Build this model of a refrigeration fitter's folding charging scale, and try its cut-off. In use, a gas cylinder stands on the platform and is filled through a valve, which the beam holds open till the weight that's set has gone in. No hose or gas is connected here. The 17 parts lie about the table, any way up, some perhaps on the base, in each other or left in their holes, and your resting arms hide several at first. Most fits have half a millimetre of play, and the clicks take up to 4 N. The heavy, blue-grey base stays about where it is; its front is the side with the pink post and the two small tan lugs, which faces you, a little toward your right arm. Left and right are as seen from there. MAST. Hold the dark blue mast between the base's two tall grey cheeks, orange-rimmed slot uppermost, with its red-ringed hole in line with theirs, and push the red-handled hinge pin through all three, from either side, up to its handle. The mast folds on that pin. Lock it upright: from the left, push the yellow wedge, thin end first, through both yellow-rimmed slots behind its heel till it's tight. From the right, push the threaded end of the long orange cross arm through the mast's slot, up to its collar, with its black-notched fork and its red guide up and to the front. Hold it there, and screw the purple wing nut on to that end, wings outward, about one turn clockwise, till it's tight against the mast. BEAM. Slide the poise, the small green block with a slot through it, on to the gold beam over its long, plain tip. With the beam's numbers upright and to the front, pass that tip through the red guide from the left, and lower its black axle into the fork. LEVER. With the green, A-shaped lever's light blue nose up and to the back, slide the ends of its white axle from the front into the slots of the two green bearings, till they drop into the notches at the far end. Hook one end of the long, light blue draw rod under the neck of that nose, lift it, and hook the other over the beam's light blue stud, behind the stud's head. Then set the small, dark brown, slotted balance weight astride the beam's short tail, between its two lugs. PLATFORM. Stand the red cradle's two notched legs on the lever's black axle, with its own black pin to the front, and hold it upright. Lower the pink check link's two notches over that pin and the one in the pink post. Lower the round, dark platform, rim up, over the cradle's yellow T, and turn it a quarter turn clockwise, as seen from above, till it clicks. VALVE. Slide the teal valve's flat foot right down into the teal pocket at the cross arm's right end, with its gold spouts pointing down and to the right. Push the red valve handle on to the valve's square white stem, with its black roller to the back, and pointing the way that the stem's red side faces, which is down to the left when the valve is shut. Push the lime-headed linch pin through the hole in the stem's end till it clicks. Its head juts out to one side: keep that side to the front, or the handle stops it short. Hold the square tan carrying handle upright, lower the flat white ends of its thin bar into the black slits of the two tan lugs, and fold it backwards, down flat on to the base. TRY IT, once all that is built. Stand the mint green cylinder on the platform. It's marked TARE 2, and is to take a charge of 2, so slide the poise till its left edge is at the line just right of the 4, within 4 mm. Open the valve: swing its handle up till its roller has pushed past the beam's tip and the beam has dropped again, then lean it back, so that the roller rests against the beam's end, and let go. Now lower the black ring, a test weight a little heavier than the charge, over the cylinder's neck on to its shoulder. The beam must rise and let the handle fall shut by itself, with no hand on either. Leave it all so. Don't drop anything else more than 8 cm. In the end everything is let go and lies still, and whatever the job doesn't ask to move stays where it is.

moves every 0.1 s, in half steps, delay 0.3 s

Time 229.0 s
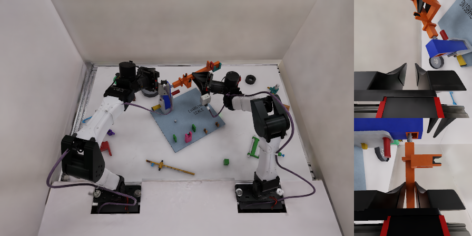C560 R520689415403501523499400502024 L480670404562538568498588452027

R483482485
R483482485
R485482484
R485482484
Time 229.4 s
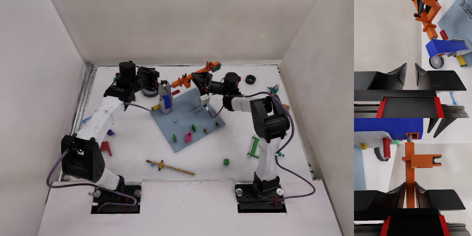C560 R519689415403501525499400502024 L480670404562538568498588452027

R484482483
R483482485
R482482487504496502490
R483482488504496502490
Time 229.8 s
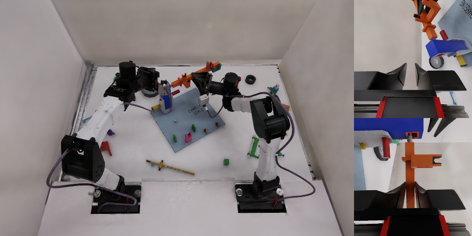C560 R519689415404501526499400502024 L480670404562538568498588452027

R482484487504494502490
R482484487504494502490
R482484487504494502490
R482484487506494503490
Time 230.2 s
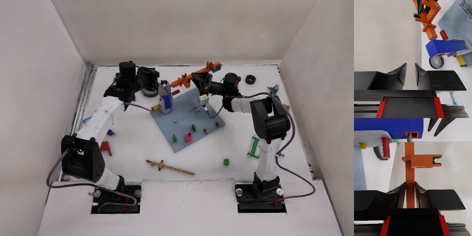C560 R519689415404502528499400502024 L480670404562538568498588452027

R481484485506494503490
R482484484504494502490
R482484484504494502490
R482484484504492502490
R481484485504492502490
R481484485504492502490
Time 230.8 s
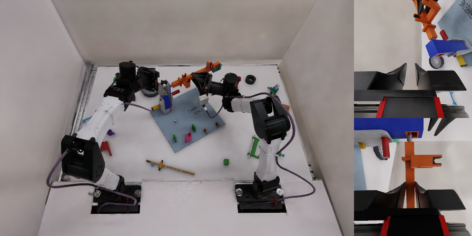C560 R519689415404502528499400502024 L480670404562538568498588452027

R481484485504492502490
R500500500500500500490
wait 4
R499498499
hold
R499496499
R499496499
R499494499501498501490
R499494499
R499494499
R499492499
R499492499
R499492499
R500490497
R500490497504498502490
R500490497
R500488497
R500488497
R500488497
R500486497
R500486497504496502490
R500486497504496502490
R500486497504496502490
R500486497504496502490
R500486497504496502490
R500488497
R500488497
R505500506
R510512510496504498490
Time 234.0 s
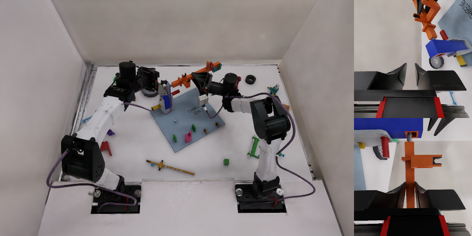C560 R519688415404501527499400501024 L480670404562538568498588452027

R510512510496504498490
R510512510496504498490
R508512509496504498490
R508512509
R507512507
R504512507
R503512506
R503512506
R504510504
R504512504
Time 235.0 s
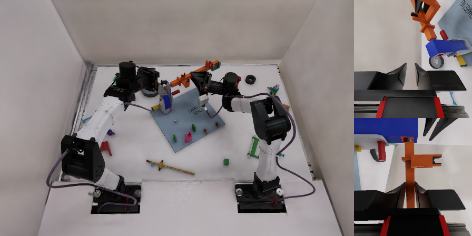C560 R518686414403499525500400498024 L480670404562538568498588452027

R504510504
R504510504
R504510504
R503510506
R503510506
R503508506
R501506504
R501506504
R500506503
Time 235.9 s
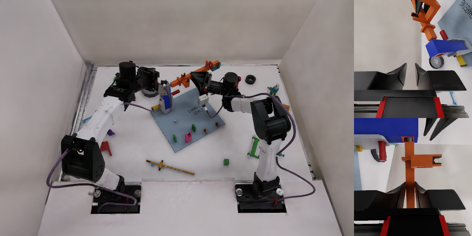C560 R518686414403500525500400499024 L480670404562538568498588452027

R501506501
R497508500
R494512500
R493512498
R490512498
R492512497
R492512497
R492512497
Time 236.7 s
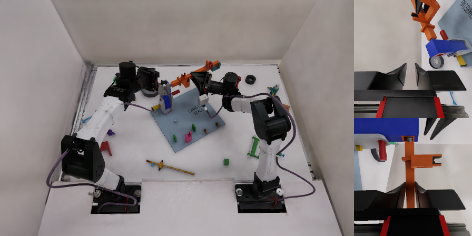C560 R518686414403500526500400500024 L480670404562538568498588452027

R492512497
R492512497
R492512497
R492510497
R493510496
R493508496
R496506496
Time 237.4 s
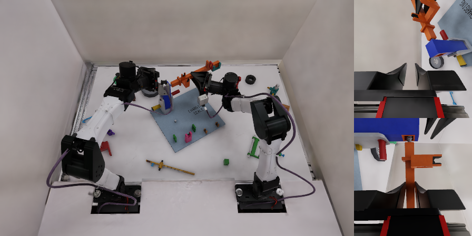C560 R518687414404500526500400499024 L480670404562538568498588452027

R499504499
hold
R500498500
hold
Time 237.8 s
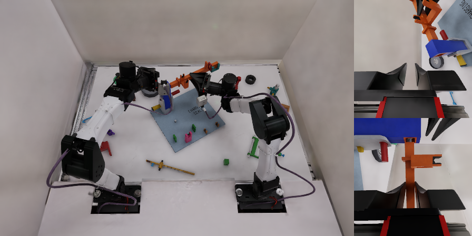C560 R517688414403500526500400500024 L480670404562538568498588452027

hold
hold
hold
hold
R499500499
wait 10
R499498499
hold
hold
hold
hold
R499496499
hold
hold
hold
hold
R499496499
hold
hold
R499498499
R499498499
R497496497
R497496497
R494496497
R493496496
R490494493
R486496491
